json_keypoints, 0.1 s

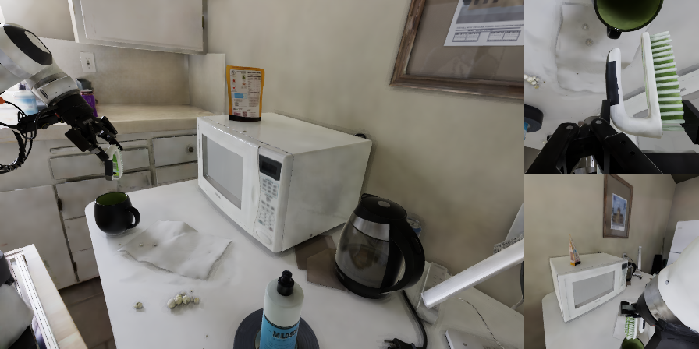R 313 231 251, 38 -42 -82, 78 63 5, 66. Camera 65 -519 502, 71 59 -38, 66 -75 8
{"arm": {"points": [266.8, 281.0, 350.0, 279.3, 203.9, 249.1, 346.6, 258.1, 253.1]}}

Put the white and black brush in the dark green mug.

{"arm": {"points": [254.7, 300.2, 330.4, 286.3, 228.5, 236.6, 321.1, 259.8, 236.1]}}
